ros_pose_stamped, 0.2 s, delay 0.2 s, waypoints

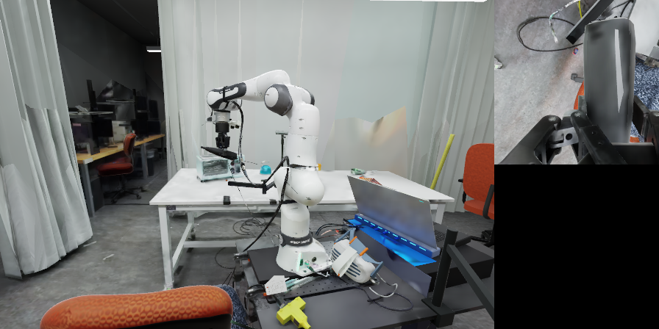R 471 223 430, -14 2 -99, -95 -29 13, 46. Camera -811 379 665, 95 -22 -22, -22 -98 0
pose: {position: {x: 0.4713, y: 0.2234, z: 0.4304}, orientation: {x: 0.799, y: -0.597, z: -0.062, w: 0.035}}
gripper: {position: 0.0464}

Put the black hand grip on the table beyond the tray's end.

pose: {position: {x: 0.5858, y: 0.1347, z: 0.4231}, orientation: {x: 0.751, y: -0.653, z: 0.042, w: 0.089}}
gripper: {position: 0.0055}
